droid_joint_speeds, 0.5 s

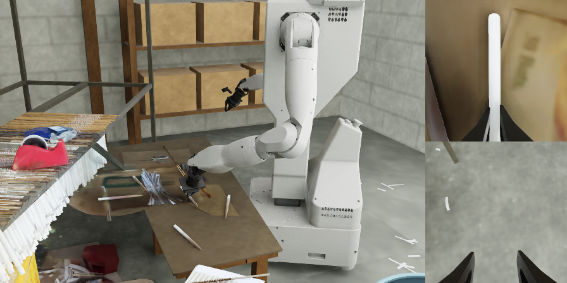R joints 33 -47 -23 82 -59 -34 -4, 363 -755 135, 52 -27 -81, -46 -89 0, 41. L joints 0 43 -35 -87 4 26 34, 443 225 14, 26 -43 -87, -86 -51 -1, 9. Torso joints -537. Base. Camera 120 1944 900, 12 -93 -34, -99 -13 0

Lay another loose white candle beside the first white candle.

[0.00, 0.00, 0.00, 0.00, 0.00, 0.00, 0.00, 0.53, 0.00, 0.00, 0.02, -0.08, 0.03, 0.09, 0.00, 1.00, 0.000, 0.000, 0.000, 0.000]
